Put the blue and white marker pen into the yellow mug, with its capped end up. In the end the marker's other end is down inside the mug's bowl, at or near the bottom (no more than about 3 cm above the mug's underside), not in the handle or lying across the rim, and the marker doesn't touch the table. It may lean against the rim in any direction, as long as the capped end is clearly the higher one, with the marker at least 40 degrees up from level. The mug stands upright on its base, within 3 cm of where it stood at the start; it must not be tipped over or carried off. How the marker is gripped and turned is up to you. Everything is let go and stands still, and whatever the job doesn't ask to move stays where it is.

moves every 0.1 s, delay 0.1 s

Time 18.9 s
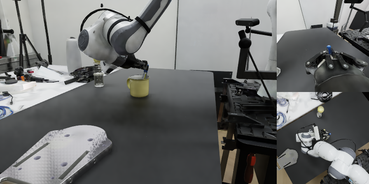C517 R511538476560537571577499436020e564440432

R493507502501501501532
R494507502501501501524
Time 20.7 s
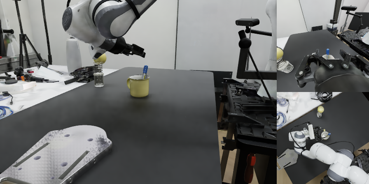C517 R502522469560538570576500435088e564440428

R501497499
hold
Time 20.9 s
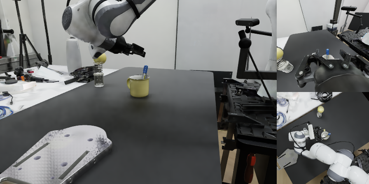C517 R502522468560538570576500435088e564440428

hold
hold
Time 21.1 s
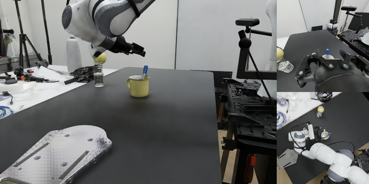C517 R502521468560538570576500435088e564440428

hold
hold
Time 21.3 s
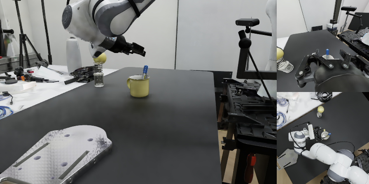C517 R502521468560538570576500435088e564440428

hold
hold
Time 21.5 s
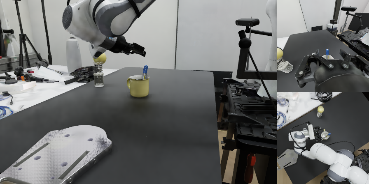C517 R503521468560538570576500435088e564439428

hold
hold
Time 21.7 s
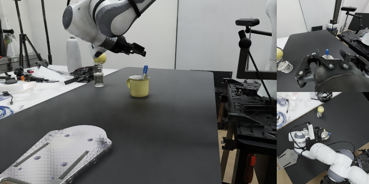C517 R503521468560538570576500435088e564439428

hold
hold
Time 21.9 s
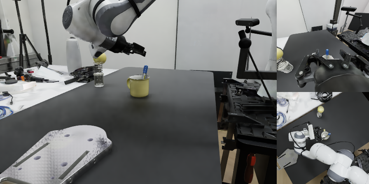C517 R503521468560538570576500435088e564439428

hold
hold
